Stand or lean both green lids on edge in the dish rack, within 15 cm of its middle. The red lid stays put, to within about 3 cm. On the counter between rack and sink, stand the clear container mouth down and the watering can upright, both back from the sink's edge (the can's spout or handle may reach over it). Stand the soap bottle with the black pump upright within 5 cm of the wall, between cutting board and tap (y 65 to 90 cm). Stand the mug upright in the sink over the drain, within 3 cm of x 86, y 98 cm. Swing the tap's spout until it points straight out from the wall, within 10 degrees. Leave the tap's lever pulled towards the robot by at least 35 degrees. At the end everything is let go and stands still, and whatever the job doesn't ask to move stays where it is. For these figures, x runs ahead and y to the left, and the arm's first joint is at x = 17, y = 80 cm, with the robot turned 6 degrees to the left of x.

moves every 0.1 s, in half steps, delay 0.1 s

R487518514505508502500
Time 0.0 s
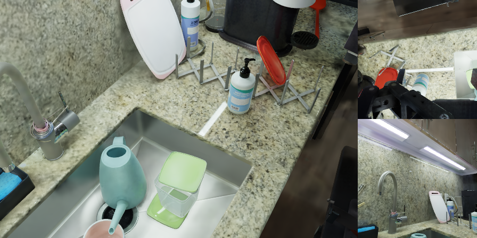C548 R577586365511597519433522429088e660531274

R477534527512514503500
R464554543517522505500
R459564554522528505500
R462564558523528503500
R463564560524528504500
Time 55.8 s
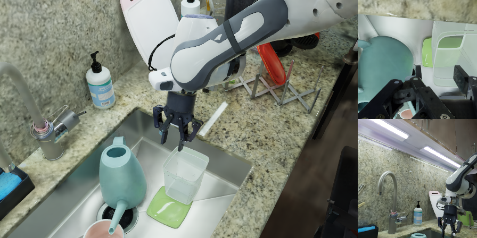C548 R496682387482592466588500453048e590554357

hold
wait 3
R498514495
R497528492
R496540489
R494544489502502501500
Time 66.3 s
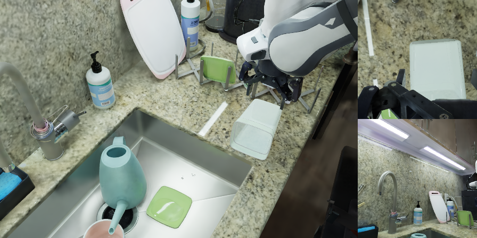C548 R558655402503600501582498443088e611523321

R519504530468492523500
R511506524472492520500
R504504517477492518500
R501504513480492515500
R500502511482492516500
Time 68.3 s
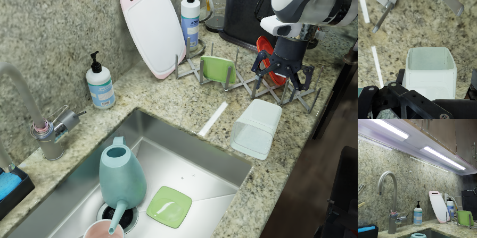C548 R564658409485595473585499447088e609528334

hold
R494514499500498500500
R487530501500494500500
R484542497
R483550495
R482552496
R484548497
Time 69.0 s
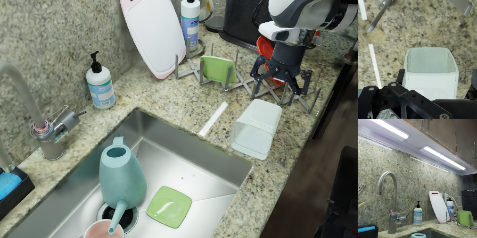C548 R564662408485595471586498449088e607529336

R486538498
R487534499
R488530497
R491530496
R491528496
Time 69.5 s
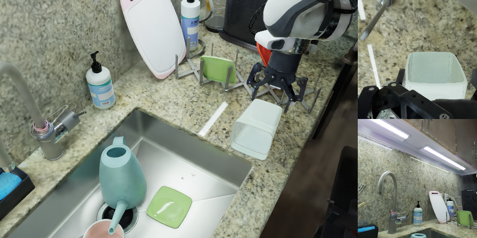C548 R562667407485594471586498449088e606531339

R492528494
R492528492
R492522494
R493518495
R493514497506500501460
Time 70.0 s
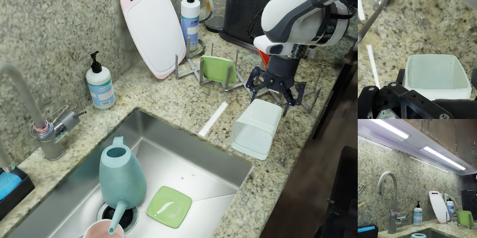C548 R562670407485594471586498449088e605532340

R493512497506500501460
R495512498504500500460
R495512496504500500460
R495512496504500500460
R495512496504500500460
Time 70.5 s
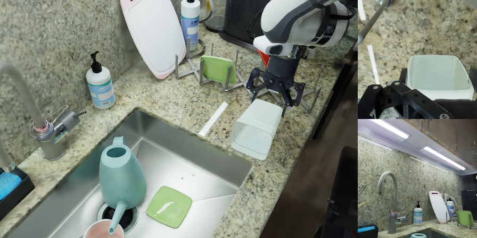C548 R562670407485595471586499449083e605532340

R496512494
R498512495
R498512495
R499512493
R499512493
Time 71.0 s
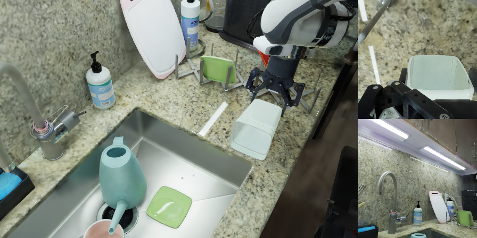C548 R561670407484595473586500449083e605531339

R498480495
R498450495
R499410493509500493490
R499372493516502488490
R506374487527502477490
R511388481536504472490
R515422476542504468490
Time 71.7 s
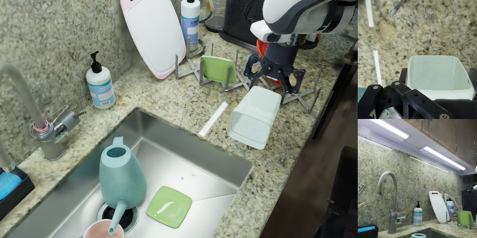C548 R559657409489598482587501450083e608527331

R515448480545504467490
R516466483547506468490
R514472489549506469490
R512474492550506470490
R509472495550506470490
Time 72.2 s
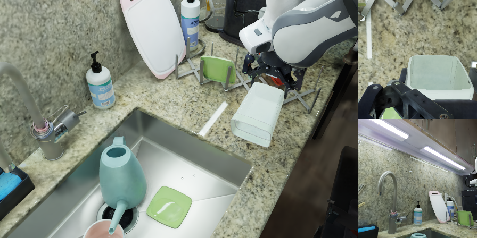C548 R559650406509599510587497451083e612522319

R508470497551506472490
R506468501553506473490
R508468501553506473490
R511466505554506471490
R512462507555506469490
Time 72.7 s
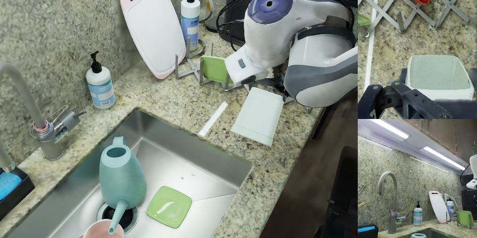C548 R559649404527589538587495450083e612521315

R510460511557506470490
R505462513558506471490
R502466516558506473490
R498466519558504473490
R495466522560504474490
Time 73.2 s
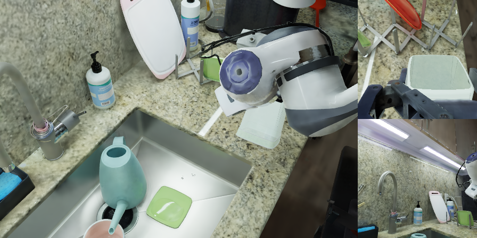C548 R560646401542567561585493448083e607522314

R491464525560502474490
R484464526561502474490
R482472527556500476490
R477480527552500481490
R476494529540500489490
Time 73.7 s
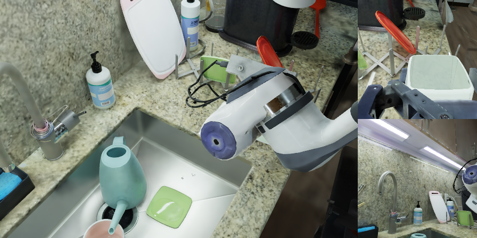C548 R562643400552538576584492446083e597526317

R478506530531500494490
R480508531524500500490
R480506531521500503490
R481494529520498504490
R481492529518498504490
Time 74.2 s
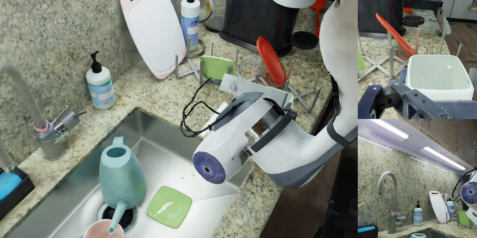C548 R561649400555529579583491445083e588531322

R482496525515498505490
R482502525515498505490
R483502523515498505490
R483508523514498504490
R485514524513498506490
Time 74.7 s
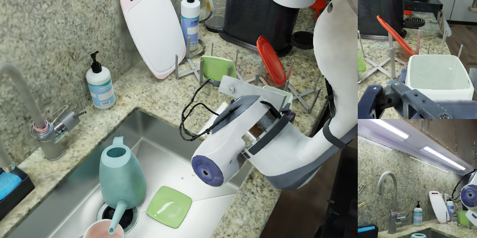C548 R561649400555527579583493445083e587532322

R485514524511498505490
R485514524511498505490
R485512524509498504490
R486512522509498504490
R486512522508498506490
R486512522508498506490
R486512522508498506490
R486512522508498506490
R486512522508498506490
R494506513504498502490
R505500502500498500490
R505498502500498500514
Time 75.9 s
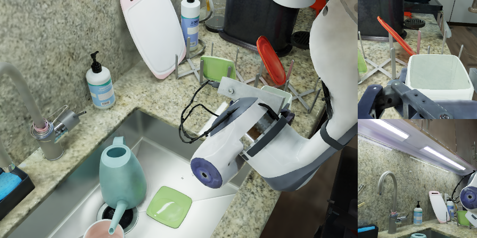C548 R561649400555526580583493445083e586532323

R505498502500498500506
R505498502500498500506
R503496503
R498462510
R494434513
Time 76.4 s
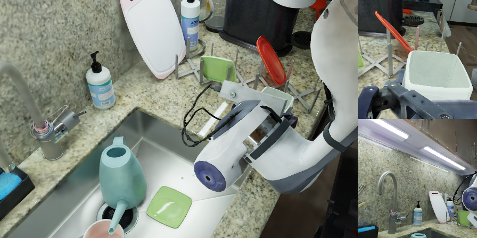C548 R562651399555526580583491446088e586532322

R491412511
R492398508503502503500
R473424497495504515500
R455454487491506525500
R434488480485508535500
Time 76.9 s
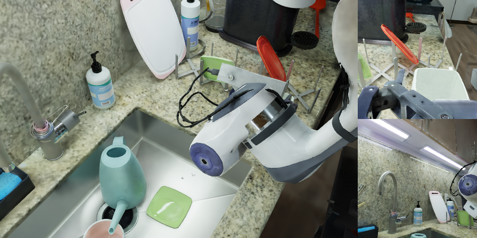C548 R558641400554530579584493446088e592528319

R419508480481510538500
R432510490486510531500
R429514493484512532476
R423522492483514534476
R434520495485512529479
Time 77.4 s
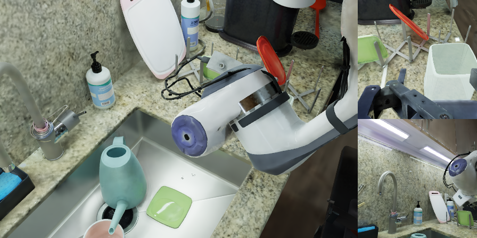C548 R546643395548550572581505442080e594527317

R427522497485514530490
R420530493481516533500
R432526496484514528500
R425526496484516528500
R420528493480518531500
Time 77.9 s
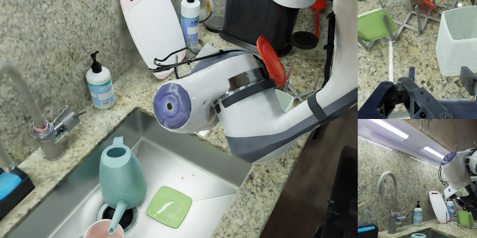C548 R533648391541567562576513436064e593528319

R430524496484516526500
R425524498482518527500
R417528494478520530500
R429524497481516524500
R425526498481518524500
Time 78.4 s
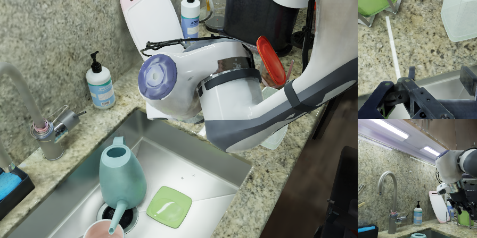C548 R520652387533581549566517427064e590530321

R418528493477518527500
R430526496480516522500
R424526495477518523500
R418530493474520524500
R430526496479516519500
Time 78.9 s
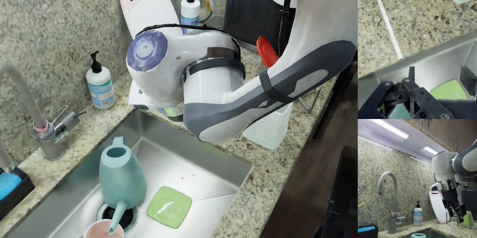C548 R508656384523591534556517419064e587533325

R424528495476518520500
R416530492473520523500
R428526495477516518500
R422528494474518519500
R414530491472520520500
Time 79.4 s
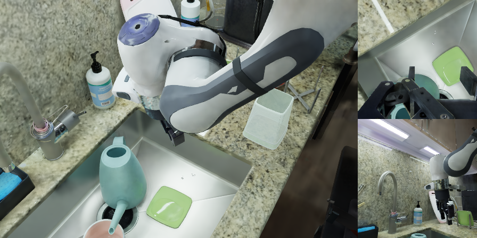C548 R495660380512598518544511411064e584537331

R427526492475518517500
R421528492472518518500
R415532489470520519500
R427526492475516517500
R421530492473518517500
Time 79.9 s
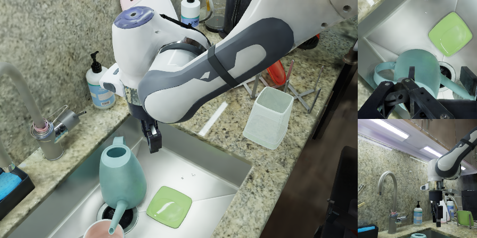C548 R482664376501600501533501405064e580543337

R419530491470518518500
R425528491471516516500
R433530495475514513500
R441530496478512510500
R448528495481510509500
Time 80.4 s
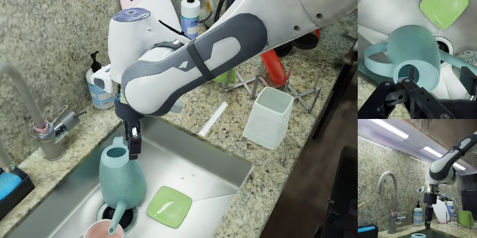C548 R470668373490599486523489403064e576551343

R454524495483508508500
R462520497486506507500
R473514501489504504500
R478516501492502503500
R482516501492502503500
